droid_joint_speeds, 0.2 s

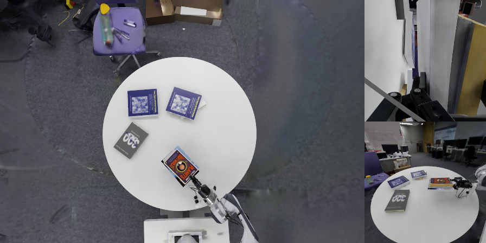R joints -93 56 51 -141 82 129 -87, 490 -40 132, 76 65 -1, 2 -1 100, 57. Camera 745 2 1168, 10 -1 -99, -4 -100 0

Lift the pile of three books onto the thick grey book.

[0.20, 0.09, 0.06, 0.07, 0.13, 0.11, -0.06, 0.80]
